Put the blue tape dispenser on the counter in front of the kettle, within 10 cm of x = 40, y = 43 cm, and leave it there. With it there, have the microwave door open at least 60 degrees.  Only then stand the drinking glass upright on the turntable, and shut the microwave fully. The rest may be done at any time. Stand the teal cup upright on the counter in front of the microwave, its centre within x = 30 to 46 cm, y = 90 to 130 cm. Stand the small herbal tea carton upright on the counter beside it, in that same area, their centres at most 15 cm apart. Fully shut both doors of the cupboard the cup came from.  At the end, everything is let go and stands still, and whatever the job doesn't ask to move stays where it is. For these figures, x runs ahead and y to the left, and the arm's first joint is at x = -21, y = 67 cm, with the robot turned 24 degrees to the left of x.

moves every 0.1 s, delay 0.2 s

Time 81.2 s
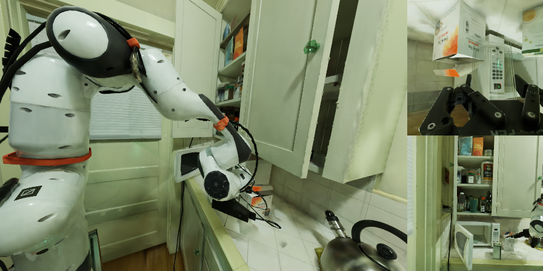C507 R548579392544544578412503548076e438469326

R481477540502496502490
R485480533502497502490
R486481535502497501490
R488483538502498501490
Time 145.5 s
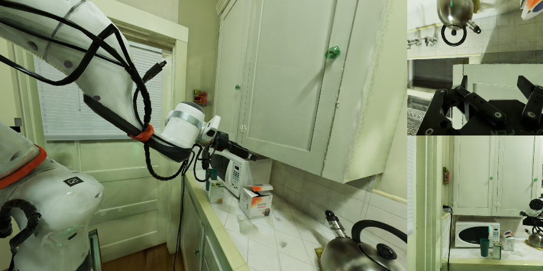C507 R551530360594534497502502600089e416473278

R502500501
R502500501
R502499501
R502499501
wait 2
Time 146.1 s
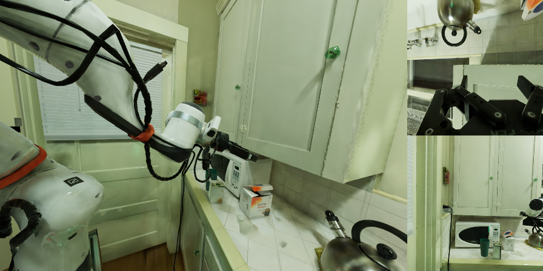C507 R551531360594534497502502600089e416473278

hold
hold
hold
hold
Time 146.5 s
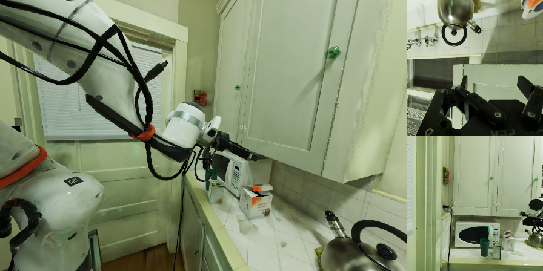C507 R551530360594534497502503600089e416473278

hold
hold
hold
hold
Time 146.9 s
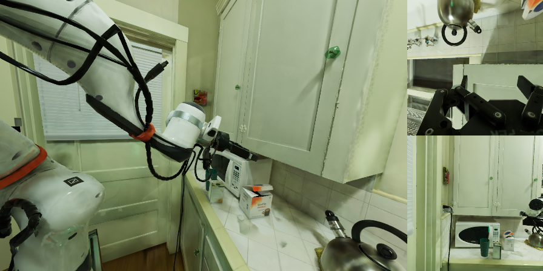C507 R551530360594534497503503600089e416473278

hold
hold
hold
hold
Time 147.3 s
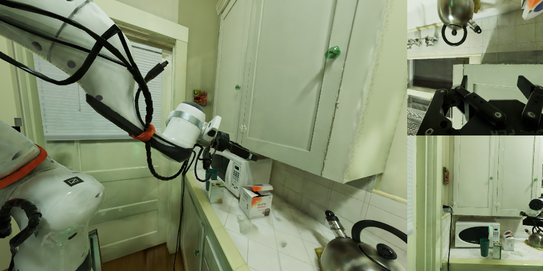C507 R551530360594534497503503600089e416473278

hold
hold
hold
hold
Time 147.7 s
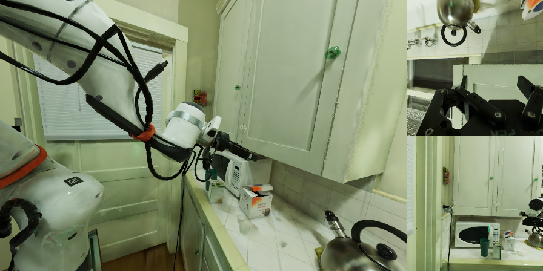C507 R551531360594534497502502600089e416473278

done
